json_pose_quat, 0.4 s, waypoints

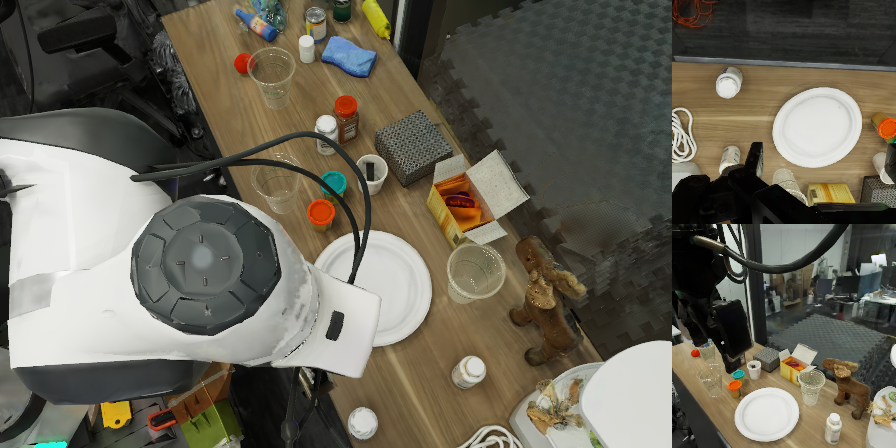R 384 -125 367, 10 10 -99, -5 99 10, 81. Camera 364 -270 948, 18 38 -91, 90 -43 0
{"arm": {"position": [0.384, -0.125, 0.367], "rotation": [0.051, -0.025, 0.997, 0.050], "gripper": 0.081}}

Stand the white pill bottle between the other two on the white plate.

{"arm": {"position": [0.422, -0.205, 0.197], "rotation": [0.008, -0.005, 1.000, 0.009]}}
